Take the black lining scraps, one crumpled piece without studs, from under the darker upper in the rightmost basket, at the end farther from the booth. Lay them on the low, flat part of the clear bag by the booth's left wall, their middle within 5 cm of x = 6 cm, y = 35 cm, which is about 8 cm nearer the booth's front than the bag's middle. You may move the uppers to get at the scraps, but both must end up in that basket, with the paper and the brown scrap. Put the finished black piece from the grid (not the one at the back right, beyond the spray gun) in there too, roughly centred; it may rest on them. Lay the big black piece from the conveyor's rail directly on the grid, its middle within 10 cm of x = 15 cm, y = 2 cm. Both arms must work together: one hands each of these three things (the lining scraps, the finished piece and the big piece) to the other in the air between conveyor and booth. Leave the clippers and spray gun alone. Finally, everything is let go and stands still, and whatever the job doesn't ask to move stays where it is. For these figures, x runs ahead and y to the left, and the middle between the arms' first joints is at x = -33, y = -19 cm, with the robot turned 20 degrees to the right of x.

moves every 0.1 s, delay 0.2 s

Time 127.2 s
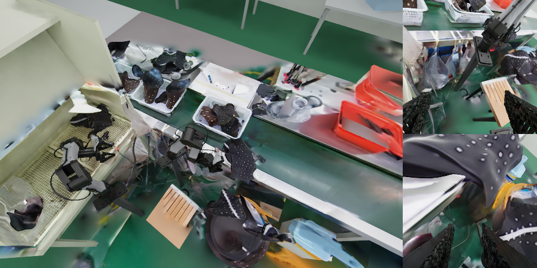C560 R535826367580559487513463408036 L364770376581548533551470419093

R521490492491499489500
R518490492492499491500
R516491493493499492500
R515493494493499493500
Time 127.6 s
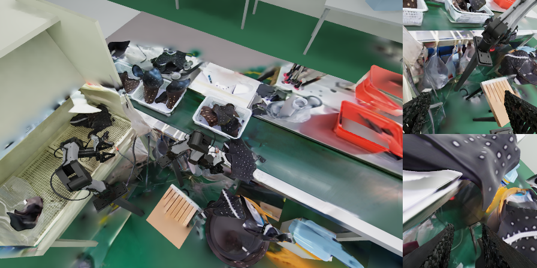C560 R538830365583553484511456411036 L364770376581548533551470419093

R514496495493500494500
R512495495494500494500
R511492496495500495500
R511490497495499495500
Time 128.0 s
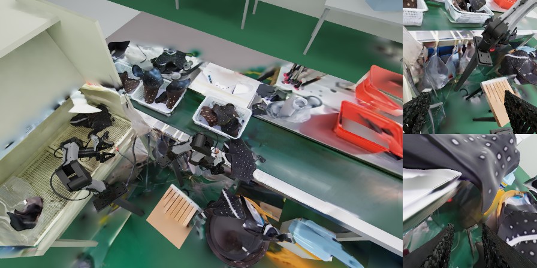C560 R539831364584551483510453412036 L364770376581548533551470419093

R510489497496499495500
R510490497496499496500
R509491498496499496500
R507493498497500497500
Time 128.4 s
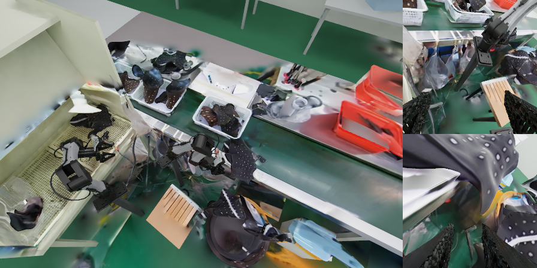C560 R540831363585549482510452413036 L364770376581548533551470419093

R505495499498500498500
R502497500
R502498501
R501499501
